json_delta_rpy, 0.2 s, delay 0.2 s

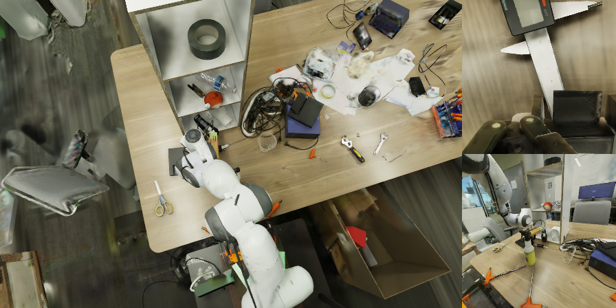R 643 160 10, 0 0 -100, -99 16 0, 50. Camera 239 118 1427, 26 -8 -96, -25 -97 2

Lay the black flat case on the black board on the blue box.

{"arm": {"position": {"x": 0.0, "y": 0.3, "z": -0.3}, "rotation": {"roll": 0.0, "pitch": -0.1, "yaw": 0.0}, "grip": 0.02}}
